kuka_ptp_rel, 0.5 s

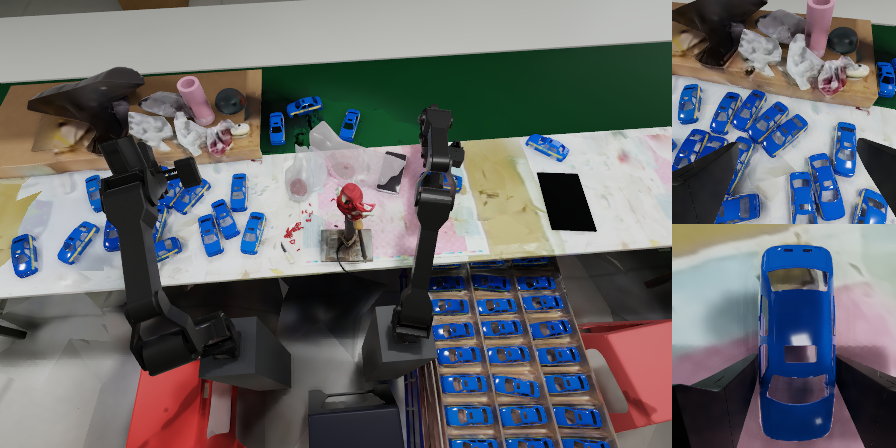R joints -14 143 128 -77 20 93, 446 -401 32, -12 -32 -94, -96 30 2, 48. L joints 16 71 75 -45 0 1, 342 327 280, 72 20 -66, 26 -97 -1, 86. Camera -165 -46 934, 47 -3 -88, -8 -100 -1

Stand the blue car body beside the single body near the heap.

R: PTP_REL {A1 -0.02, A2 0.30, A3 2.28, A4 -1.97, A5 0.00, A6 -0.02}
R: GRIP(38.5)
L: PTP_REL {A1 0.80, A2 0.19, A3 0.16, A4 -0.06, A5 0.06, A6 0.06}
L: GRIP(86.0)
